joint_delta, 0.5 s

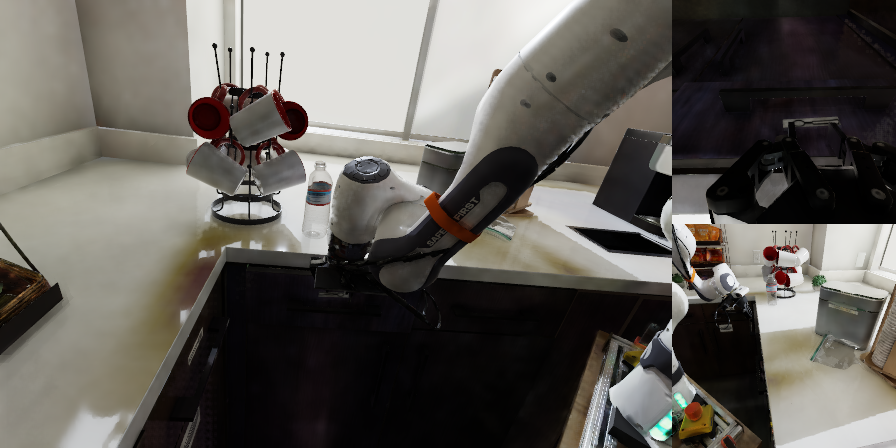R joints 70 39 -43 -125 3 160 76, 564 200 -62, 30 -28 -91, 70 71 1, 41. Camera 172 682 369, 60 -69 -41, -71 -69 12

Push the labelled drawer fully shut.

R493515501510499507481499
